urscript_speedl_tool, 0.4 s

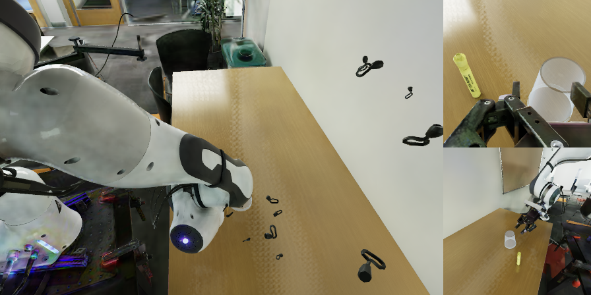R 28 653 483, 28 55 79, 94 3 -35, 60. Camera 798, 1 70 71, 100 -1 0

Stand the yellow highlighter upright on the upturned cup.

speedl(in_tool([0.002, -0.134, 0.034, -0.03, -0.10, -0.06]), a=5)
rq_move(80)
